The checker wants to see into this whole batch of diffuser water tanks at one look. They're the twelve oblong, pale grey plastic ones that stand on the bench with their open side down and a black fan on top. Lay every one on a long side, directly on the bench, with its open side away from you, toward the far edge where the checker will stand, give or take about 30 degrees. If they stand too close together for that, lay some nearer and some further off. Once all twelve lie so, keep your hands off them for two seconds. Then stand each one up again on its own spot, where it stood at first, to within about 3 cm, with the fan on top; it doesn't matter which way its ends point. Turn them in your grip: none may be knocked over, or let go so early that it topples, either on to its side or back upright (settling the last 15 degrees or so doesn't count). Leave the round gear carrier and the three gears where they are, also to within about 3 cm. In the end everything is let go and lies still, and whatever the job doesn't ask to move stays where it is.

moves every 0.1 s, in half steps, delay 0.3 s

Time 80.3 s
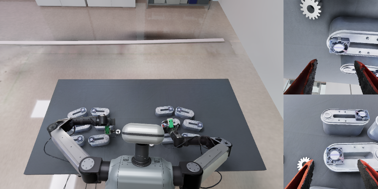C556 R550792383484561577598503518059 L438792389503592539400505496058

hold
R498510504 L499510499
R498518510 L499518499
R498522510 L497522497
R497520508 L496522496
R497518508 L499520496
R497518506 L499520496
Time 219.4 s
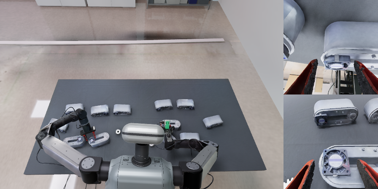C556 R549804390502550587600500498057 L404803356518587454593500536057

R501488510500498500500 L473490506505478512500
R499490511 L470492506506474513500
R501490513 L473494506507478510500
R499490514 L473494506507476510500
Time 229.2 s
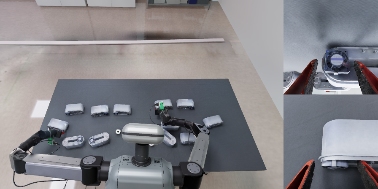C556 R541811431488561578599500516057 L338812378515586549404501528057

R497504500 L500500506
R499504499
R500504497 L497498503
R500504497
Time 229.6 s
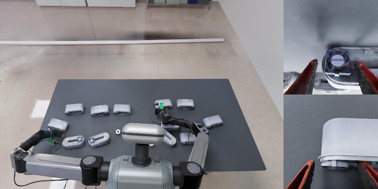C556 R541811432488561578599500516057 L339812379515586548404501528057

hold
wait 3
R500502497500500500460 L500500500500500500460
R500502497500500500460 L500500500500500500460
R500502500500500500460 L500500500500500500460
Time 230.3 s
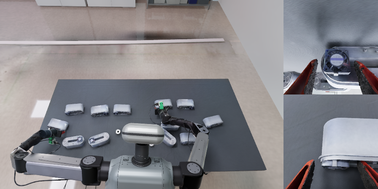C556 R540812432488561578599500516057 L338812379515586549404501528057

R501502501500500500463 L500500500500500500462
R500500500500500500463 L500500500500500500462
R500500500500500500463 L499500499500500500462
hold
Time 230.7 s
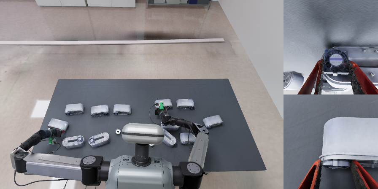C556 R540812432487561578599500516038 L338812379515586549404501528039

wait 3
R504490499501490489490 L504488499497510506490
R507478499501480477490 L507478499492518510490
R511474501501476475490 L510472502491526511490
R515470505504474472490 L511472506492528512490
R522470509506474471490 L510474508494530514490
R518468511507474472490 L514478506494530514490
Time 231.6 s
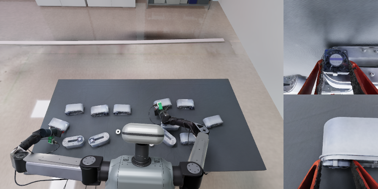C556 R539812430486563576596490526038 L340811378515589543407499536039

R517470509507474472490 L515480508494530514490
R517470509507474472490 L515480508494530514490
R517472509505472473490 L515482508494530514490
R517472509505472473490 L518484508494532514490
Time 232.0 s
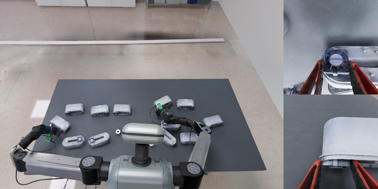C556 R542809430485566574585470544038 L341807378514593534416493554039

R517472509507474472490 L518486508494532514490
R517474509508472473490 L517486509494530514490
R515476508507472475490 L517486509494530514490
R518478508507472475490 L518486508495532515490
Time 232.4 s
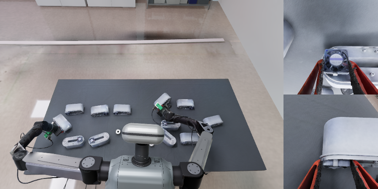C556 R544807430483568572566454559038 L342804377510596525430489571039

R517476509508472473490 L518488508495532515490
R515476508508472473490 L518488505495532515490
R515476508507472475490 L517490506495532515490
R515478508507472475490 L517490506498532515490
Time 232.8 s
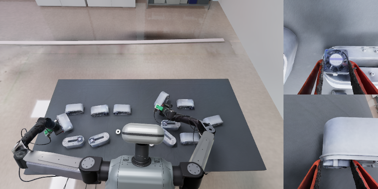C556 R546805430481569570542442569038 L344803377504598518448486584039

R517478509508472473490 L517490506498530515490
R515478508507470475490 L517490504496530517490
R515480508508470476490 L517492504496532517490
R518478511508472476490 L518492505498532515490
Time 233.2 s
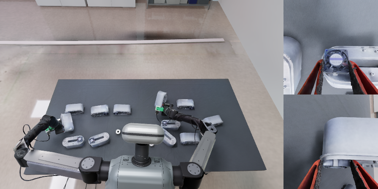C556 R548804430480571568515434573038 L347801377496599515469485594039

R519480509510472475490 L518492505499530517490
R517480509510472475490 L517492506501530518490
R517482506508472476490 L518494505499532517490
R517482506508470476490 L517494504499532517490
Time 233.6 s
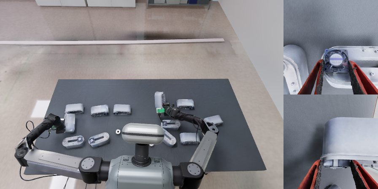C556 R550803429478572566486431571038 L349800377487598513490485598039

R518482508508470476490 L517496501501530518490
R519482509508472476490 L517496501501530518490
R518482511509472478490 L516498499503530519490
R518482511509470478490 L516498499503530519490
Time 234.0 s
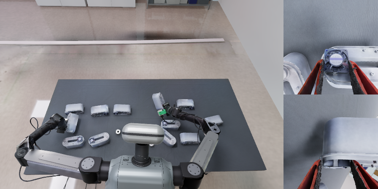C556 R551802429476574563458434562038 L351799378478596517513485598039

R519484509509470478490 L517500498503530519490
R519484509509472478490 L513498496503530519490
R519484509509472478490 L513498496505528520490
R518486508509470478490 L513500496505528520490
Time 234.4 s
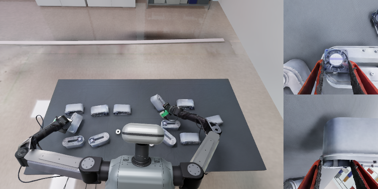C556 R553802429474575561434440546038 L355798379470592525535486593039

R518486508511470479490 L516502496506528519490
R518486508511470479490 L514502495509528519490
R519488509511470479490 L513502494509528519490
R519488509511470479490 L513504494509526519490
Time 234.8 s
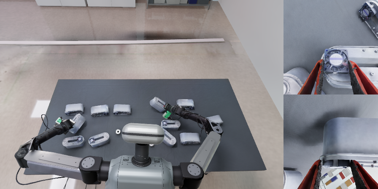C556 R555801429473576559417451526038 L357798380463586535554489583039

R518488508511470479490 L516504496512526519490
R518488508511470479490 L517506495512526519490
R518490508509472481490 L516508494512526516490
R518490508508474482490 L516508494512524516490
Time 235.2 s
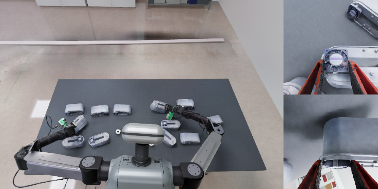C556 R557802429471577557407464501038 L359798380459577549570492571039

R514488509506482489490 L510506493508514512490
R512488510508486490490 L510508493507512507490
R511488509509484489490 L510508499510514508490
R510490508508484490490 L511508498510514508490
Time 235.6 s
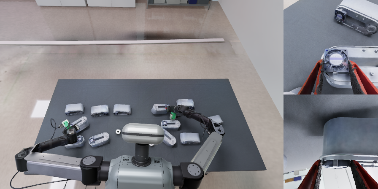C556 R559803428471579554404478480038 L362799380460568562581496558039

R511492506505488493490 L510508496507510507490
R511492506505488493490 L507508496505508506490
R510492508506488492490 L510508499507508505490
R510492508507490493490 L510506499507508505490
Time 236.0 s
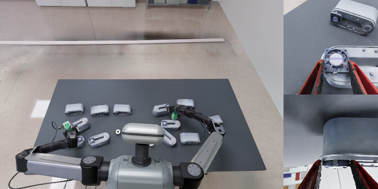C556 R560803428470579553406486468038 L362800379461561569586497551039

R510492508506490495490 L507506499506508503490
R510496505505488493490 L504506499505506506490
R510496505503492494490 L503504500504504504490
R508496506503494497490 L506508500503504500490
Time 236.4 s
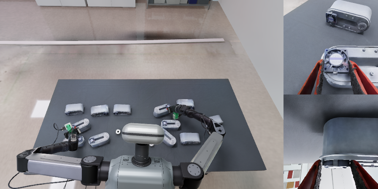C556 R561803428469579553409492460038 L364801379463556574589498546039

R507498505503494497490 L504506502504504502490
R507500505504494496490 L503506500503504503490
R506502503504492496490 L506508500504504502490
R506502503504492496490 L506506500
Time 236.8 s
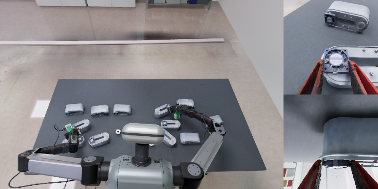C556 R562804429469580552412496453038 L364803379464554576590499544039

R506500503503496497490 L504506499501502501490
R504498504
R504496504
R503496503
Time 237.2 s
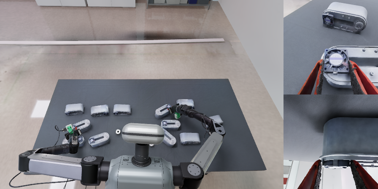C556 R563804429469579552414500448038 L365804379465552578591499542039

R503496503
R503496503
R503498503
R501498501
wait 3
R500500500500500500521 L500500500500500500520
R500500500500500500521 L500500500500500500520
R500500500500500500518 L500500500500500500518
hold
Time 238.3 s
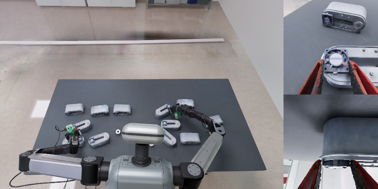C556 R563804429469579553414500448039 L365804379465551578591499541039

hold
hold
hold
R501484499 L500486500
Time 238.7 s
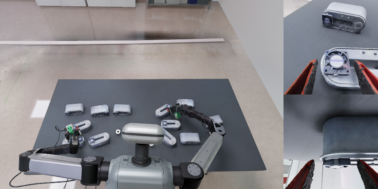C556 R563804429469579553414500448057 L365804379465551578591499541057

R503466500 L499468501
R513466502500502500500 L495472507500502500500
R522474504501506499500 L487480512501504501500
R531488501499508499500 L487492515
R534494502499508499500 L482494519500504500500
R532494503499508499500 L481494518
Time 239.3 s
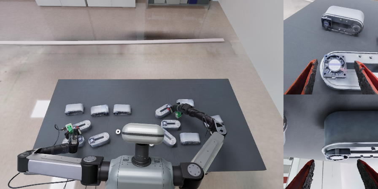C556 R564800429469579553414500449057 L366800380466551579591499540057

R533496500499510499500 L481494518500504503500
R534496502500510500500 L482496519
R533496500501508499500 L482496519501504501500
R534498502500510497500 L484498518500504500500
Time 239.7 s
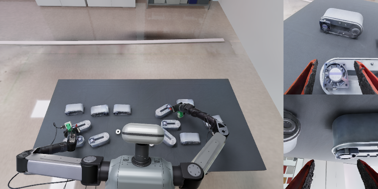C556 R569799429472580553412500453057 L364800383469551580593498538058

R535500500499510499500 L482498519500504500500
R530500500500508500500 L482496519501504501500
R533500500500508500500 L482498519500504503500
R534502499499510499500 L484500518499504501500
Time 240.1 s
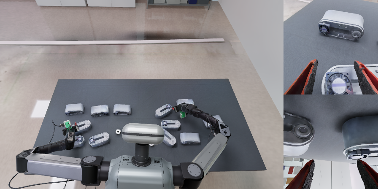C556 R575799429475580555409500459057 L361800387471551581594498535058

R534502499499510499500 L485498519500504500500
R534502499500508500500 L485500519500504500500
R538504500500510500500 L484500520501504501500
R535504500499510499500 L485500519501504501500
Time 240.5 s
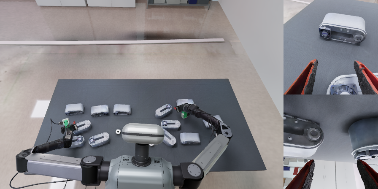C556 R580799429478580556407500464057 L358800390473551581595499532058

R534506499500510497500 L488502519500506500500
R533506497500510500500 L488502522500506500500
R533508497500508500500 L486502521
R536508497499510499500 L488502522501504501500
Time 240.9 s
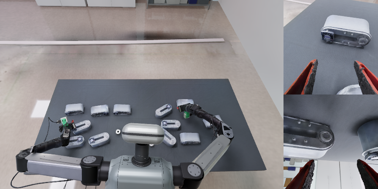C556 R586799429482580557405500469057 L354800393475552582595499530058

R536508497499510499500 L491502522500506500500
R533508497499508499500 L489502521500506500500
R536510497500510500500 L488502519
R536510497500510500500 L488502522501506501500
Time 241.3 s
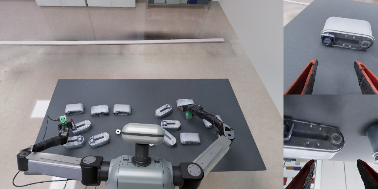C556 R592800429485580558403500475057 L352801397477552583596499527058

R533510497499508499500 L489502521501506501500
R533508497499508499500 L488504519
R533508497500510500500 L489504521500504500500
R533508497500510500500 L491504522
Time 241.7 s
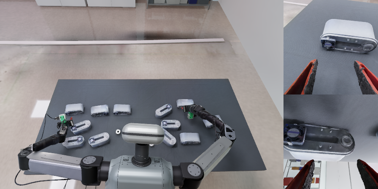C556 R598801429489580559402501481057 L349801400480551583597499524058

R531510496500508500500 L489502521501506499500
R528508498500508500500 L492502518
R527508497500508500500 L491502517501504501500
R523508498500506500500 L492502515
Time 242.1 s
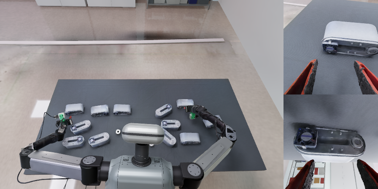C556 R603801429492580560401501486057 L347802404482551584598499521058

R521508497500506500500 L494504514
R521508497 L495504513500504500500
R519506497499504499500 L498502513
R517506498499506499500 L495502513
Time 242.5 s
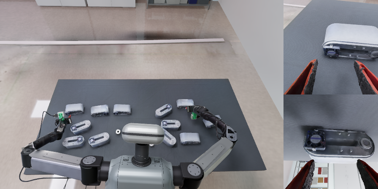C556 R607802429495579560400500491057 L345803406484551585598499519058

R514506498 L497502511
R514506498500504500500 L498502510500504500500
R511506498 L498500507
R511506498 L495500507
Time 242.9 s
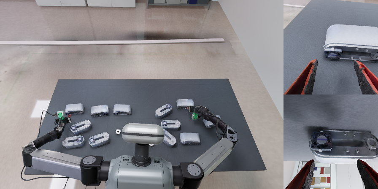C556 R610802429496579561400500493057 L343804408485551585598499518058

R511506498500504500500 L498500507
R511506498 L501502507
R510506496 L500502506
R511504498 L498502507
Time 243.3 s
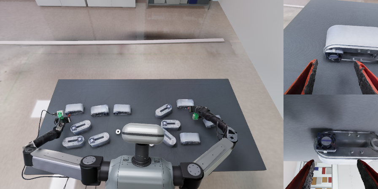C556 R612803429497579561400500495057 L343804409486551585599500516058

R511504498499504499500 L498502507500502500500
R511506498 L500500508
R507506499 L498500507
R509506498500502500500 L498500507500502500500
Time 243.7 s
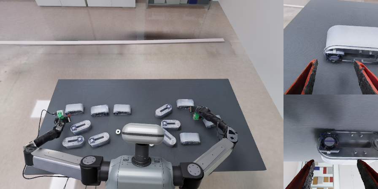C556 R614803429498579561400500497057 L342804410486551585599499516058

R509506498 L498502507
R510506496500504500500 L498502507501502501500
R509504498 L500500506
R506504497
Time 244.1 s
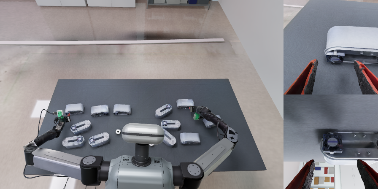C556 R615803429499579561400501498057 L341805411487551585599499515058

R503504497
R503504497
R501504499
R501504499
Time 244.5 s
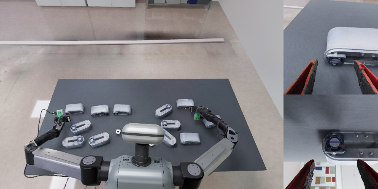C556 R616804429500579561400500499057 L341805412487551585599500515058

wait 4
R500510503 L501508504
R498516504 L501514507
R497522506500502500500 L502518509500502497500
R490518507 L503516506
R488516508 L498514504
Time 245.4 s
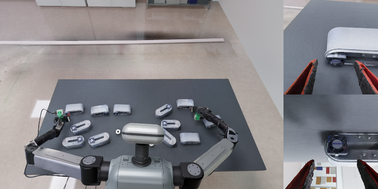C556 R618805429501579561400501501057 L341805413487550586599500515058

R490516509 L500514506
R491514508500500500500 L503514506
R490514507 L503514506
R490512507500500500500 L503512503
